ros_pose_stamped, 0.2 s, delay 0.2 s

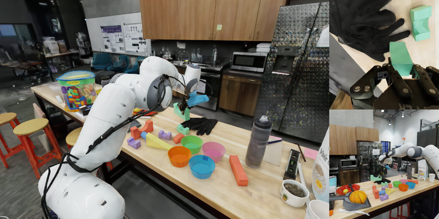R 788 28 105, 20 21 -96, -81 58 -4, 36. Camera -128 -323 611, 78 44 -44, 47 -88 -4
pose: {position: {x: 0.7876, y: 0.0279, z: 0.1054}, orientation: {x: -0.455, y: 0.879, z: 0.048, w: 0.136}}
gripper: {position: 0.0357}

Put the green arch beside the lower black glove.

pose: {position: {x: 0.7521, y: -0.0395, z: 0.1163}, orientation: {x: -0.284, y: 0.947, z: 0.037, w: 0.142}}
gripper: {position: 0.0004}
